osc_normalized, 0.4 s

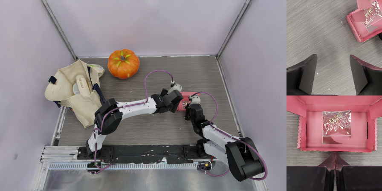R 251 -262 22, 80 0 -60, 1 -100 1, 0. L 272 -128 101, 63 -31 -71, -49 -87 -6, 65. Camera -168 12 962, 50 1 -87, -1 -100 -2

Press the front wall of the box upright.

[0.048, 0.002, -0.010, 0.000, 0.002, 0.001, 1.00, 0.000, 0.000, 0.000, 0.000, 0.000, 0.000, -0.48]
